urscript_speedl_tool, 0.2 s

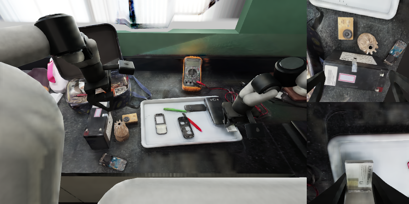R 293 466 333, -1 100 0, -100 -1 -6, 33. L -143 345 347, 17 99 1, 25 -4 -97, 89. Base. Camera 523, 0 72 69, 100 -1 0

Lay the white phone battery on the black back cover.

speedl(in_tool([-0.045, 0.009, -0.011, 0.06, 0.02, 0.65]), a=5) # right
rq_move(170) # right
speedl(in_tool([0.000, 0.000, 0.000, 0.00, 0.00, 0.00]), a=5) # left
rq_move(1) # left
set_base([0.000, 0.000, 0.00])
